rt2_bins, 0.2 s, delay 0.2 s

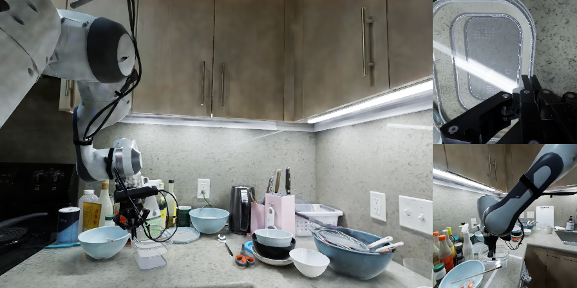R 595 252 103, 10 -10 -99, -81 57 -15, 4. Camera -21 -305 388, 93 37 7, 37 -93 3

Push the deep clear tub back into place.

0 128 128 146 128 128 128 254
